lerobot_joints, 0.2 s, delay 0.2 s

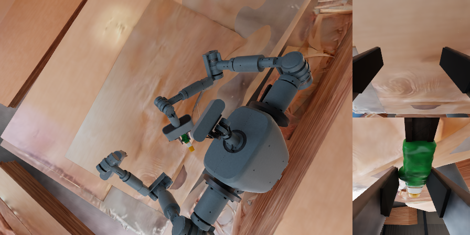R joints -3 102 33 -82 64 108 104, 204 96 165, -48 23 -85, -44 -90 1, 40. L joints -154 -89 102 -112 -6 132 -16, 440 411 118, -4 0 -100, 2 -100 -1, 88. Camera 270 90 1455, 3 -5 -100, -83 -55 0
{"right_j1.pos": -2.9, "right_j2.pos": 102.2, "right_j3.pos": 32.7, "right_j4.pos": -81.7, "right_j5.pos": 64.2, "right_j6.pos": 107.9, "right_j7.pos": 104.3, "right_grip.pos": 46, "left_j1.pos": -154.4, "left_j2.pos": -89.2, "left_j3.pos": 102.1, "left_j4.pos": -111.7, "left_j5.pos": -6.3, "left_j6.pos": 132.0, "left_j7.pos": -16.5, "left_grip.pos": 100}

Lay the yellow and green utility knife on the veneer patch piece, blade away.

{"right_j1.pos": 3.1, "right_j2.pos": 102.5, "right_j3.pos": 27.2, "right_j4.pos": -67.3, "right_j5.pos": 68.3, "right_j6.pos": 106.2, "right_j7.pos": 85.1, "right_grip.pos": 0, "left_j1.pos": -154.4, "left_j2.pos": -89.2, "left_j3.pos": 102.1, "left_j4.pos": -111.7, "left_j5.pos": -6.3, "left_j6.pos": 132.0, "left_j7.pos": -16.5, "left_grip.pos": 100}
